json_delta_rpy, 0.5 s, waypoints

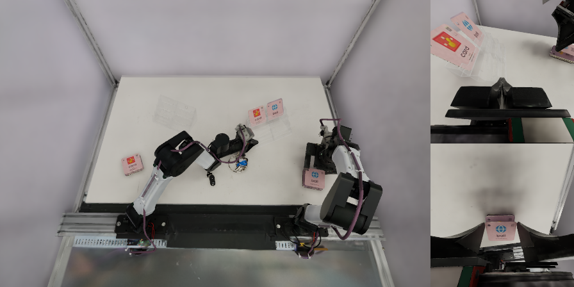R 225 -393 44, 30 -5 -95, -19 -98 -1, 78. L 354 -153 41, 42 -90 -7, -91 -42 -2, 0. Camera -179 11 941, 50 2 -87, 2 -100 -1

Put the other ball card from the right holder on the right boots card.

{"right": {"position": {"x": 1.5, "y": 0.5, "z": 0.8}, "rotation": {"roll": -0.1, "pitch": 0.0, "yaw": 0.1}, "grip": 1.00}, "left": {"position": {"x": -2.3, "y": 2.9, "z": -17.3}, "rotation": {"roll": 2.4, "pitch": 2.6, "yaw": 0.2}}}
